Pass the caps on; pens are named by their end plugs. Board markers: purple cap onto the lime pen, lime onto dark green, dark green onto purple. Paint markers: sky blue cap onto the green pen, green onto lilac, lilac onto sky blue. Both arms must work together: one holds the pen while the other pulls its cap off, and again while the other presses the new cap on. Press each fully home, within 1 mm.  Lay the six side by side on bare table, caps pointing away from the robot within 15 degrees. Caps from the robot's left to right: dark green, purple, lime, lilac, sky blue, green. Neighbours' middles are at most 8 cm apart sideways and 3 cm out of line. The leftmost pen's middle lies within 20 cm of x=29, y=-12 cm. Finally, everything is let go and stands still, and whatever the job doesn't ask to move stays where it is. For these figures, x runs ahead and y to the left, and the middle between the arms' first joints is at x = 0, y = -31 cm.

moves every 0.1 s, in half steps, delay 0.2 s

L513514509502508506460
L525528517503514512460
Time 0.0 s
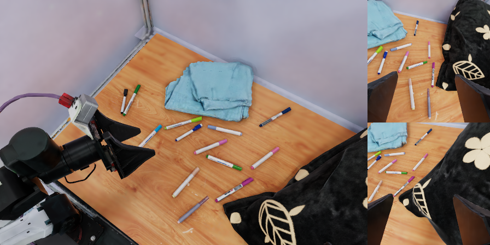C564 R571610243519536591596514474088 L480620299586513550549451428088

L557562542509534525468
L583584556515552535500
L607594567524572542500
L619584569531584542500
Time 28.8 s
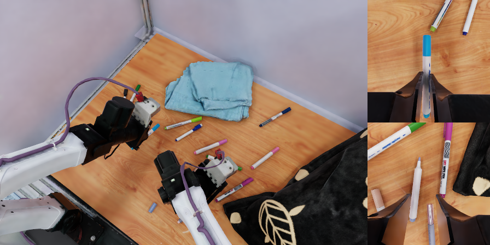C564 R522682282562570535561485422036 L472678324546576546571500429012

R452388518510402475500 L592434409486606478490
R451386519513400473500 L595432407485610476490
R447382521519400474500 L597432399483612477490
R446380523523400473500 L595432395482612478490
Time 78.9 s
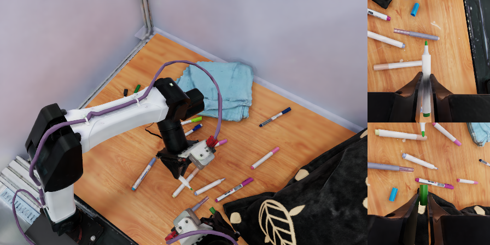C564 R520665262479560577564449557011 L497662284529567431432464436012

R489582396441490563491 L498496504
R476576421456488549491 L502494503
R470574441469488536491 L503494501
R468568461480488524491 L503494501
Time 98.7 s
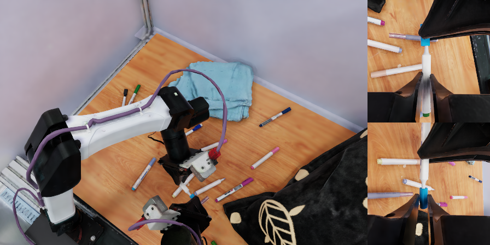C564 R505664273485555582553434553011 L498664279526569432428466439012

R481486515507496507491 L517494482489496490490
R469474522510494512491 L524486478487498487490
R459464528516492518491 L527482471484498486490
R449456532518488522491 L527480468483500485490
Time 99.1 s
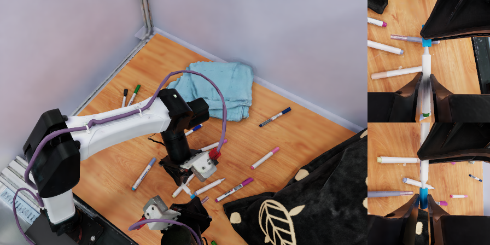C564 R505664273486555582553434553011 L499664279528567432429467438012

R437442540524486527491 L535474461480500480490
R424430548529482534491 L544468453478502476490
R409416555535480540491 L551464446473502472490
R411416554533480538491 L551464449473502472490
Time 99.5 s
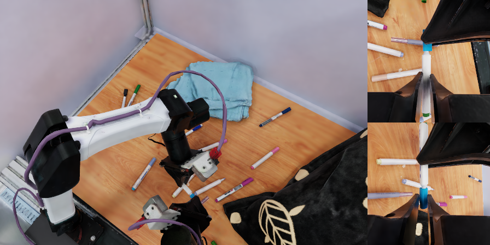C564 R505664273486555583554434553011 L500664278529566431429466438012

R413418550532480536491 L547464451476502473490
R413416550533478538491 L544464451474502474490
R412416548533478538491 L543464449474502474490
R444446531520486525491 L525474468483502485490
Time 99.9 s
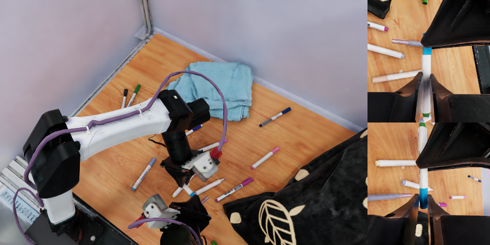C564 R505664274486554583554434552011 L500664278530566431429467437012

R476476515509494511491 L506486487491502494490
R490490506504496502491 L497492495496502498490
R504504500498500497491 L490498504499500503490
R504504500 L492498503
R502504499 L492498503
R500502500 L493498500
R497498502500498500491 L494496499
L494496499
L494496499
L494496499
L494496499
L494496499
L494496499
L496496500
L496496500
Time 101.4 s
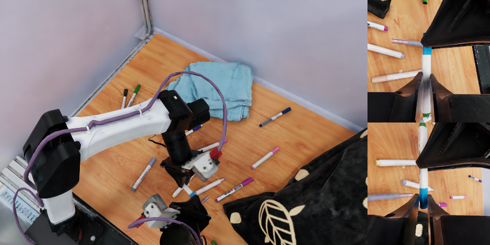C564 R505664274486555583554434553011 L500665278530566431430466437012

L497496499
hold
hold
hold
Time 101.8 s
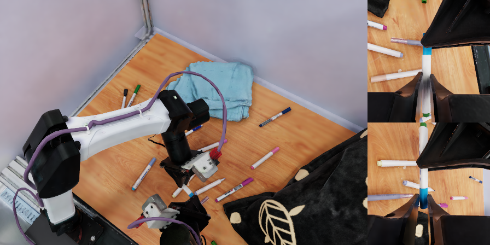C564 R504664274485555582554435553011 L500665278529566431430466437012

hold
hold
hold
hold
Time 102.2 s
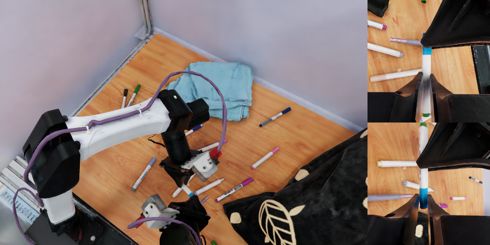C564 R504664274485555582554435553011 L500664278529566431430465437012

R503500501500500500523
R503500501500500500523
R503500501500500500520
R503504498 L508502505503502493490
R503504498 L513504509505502492490
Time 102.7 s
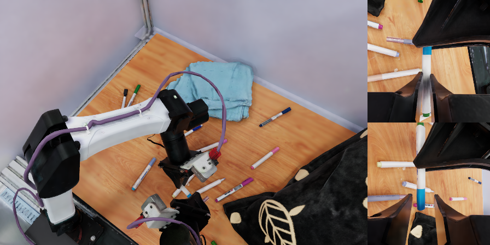C564 R504664274485554583553434553032 L498664277527566430431463438012

R503506498 L513504509505500492490
R503506498 L513504509504500495490
R504496481 L506506510506490494490
R505486464 L501508509507482496490
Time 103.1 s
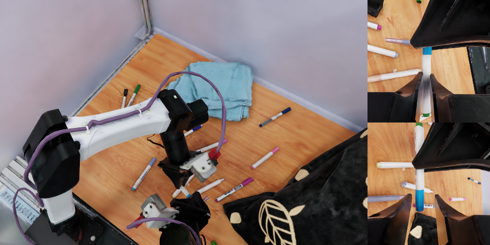C564 R504663274485554583553434553033 L498664277528565430430463439012

R521492432488500510500 L489514512510458496490
R536506404477502519500 L474520514509436499490
R553560386455500538500 L470528524511416498490
R564610381436498552500 L479528537515402498490
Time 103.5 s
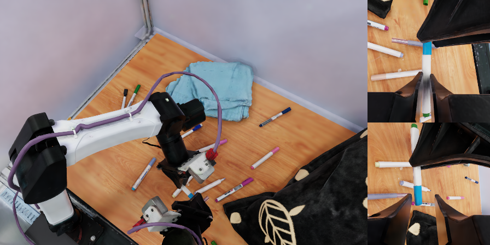C564 R505659271483552584556435552033 L498664277536567435433470432012

R569642388425498557500 L486534549518394498490
R553650386423494561500 L490538556519390500490
R521626395432488557500 L490540563518386503490
R502604402444486554500 L488540564518384503490
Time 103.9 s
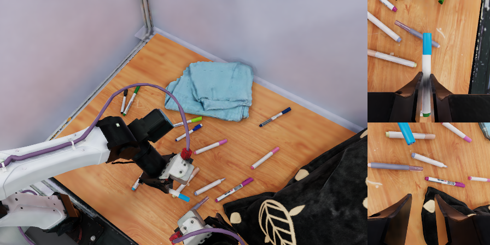C564 R519667259475563574570459558033 L491666276559569457463476410012

R489572422458486543500 L486538563519382504490
R483556435468486535500 L480538562519380504490
R478540450474488523500 L475536565520378506490
R479534456477488517500 L468536570520374506490
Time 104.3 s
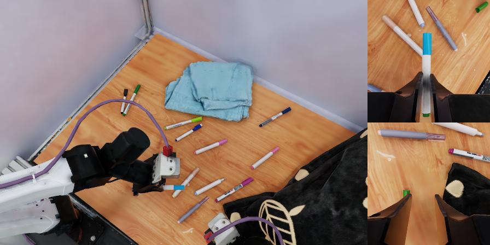C564 R525679250460569560576488564033 L487670279570571493507484401012

R482532460480490510500 L466534569519378507490
R487532461481492507500 L461534570520382506490
R488532463483494506500 L462532567519396504490
R489532464483496506500 L457536560520406506490
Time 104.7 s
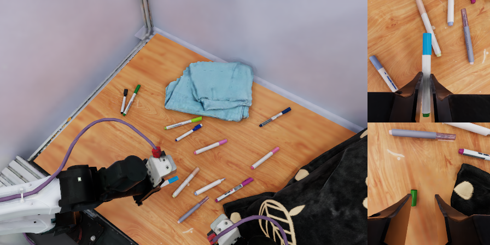C564 R523680249454568557575495566033 L485673283562574528549492413012

R493528467484496505500 L459554552518426505490
R497520476488498503500 L464566544515442505490
R497508488 L471572540514458503490
R500502496 L481566533513468499490
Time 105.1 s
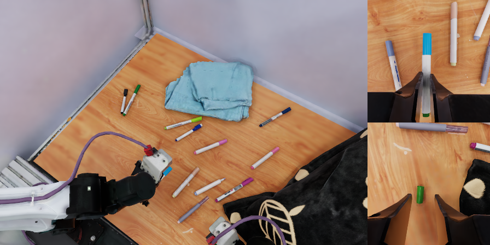C564 R522683245451571552573501568033 L482678287546574550575498433012

L493546530514476496490
L499532529515480493490
L500520526515482493490
L496518524513484494490
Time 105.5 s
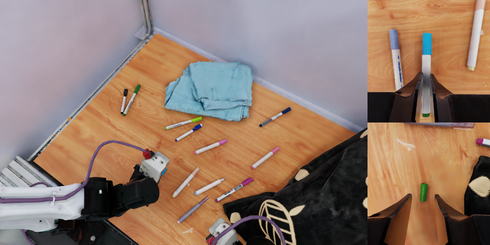C564 R522684244451571550573502568033 L479687288539575554580501440012

L491516523512484497490
L489514524511484498490
L486514523512484500490
L483514522510484501490
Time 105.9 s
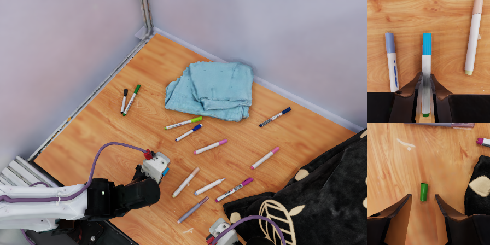C564 R522684244451571550573503568033 L481688289541573554580499440012

L482514523511484502490
L482514523511484502490
L482512521511486502490
L488504519510488501490
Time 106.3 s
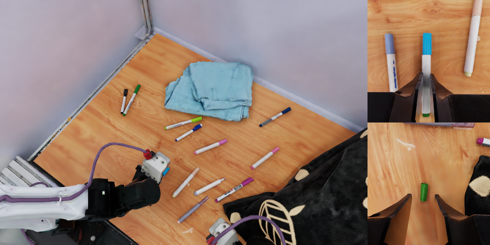C564 R522684244451571550573503568033 L480689289541573555581499441012

L495496515508492497490
L498496508504496500490
L498498504
hold
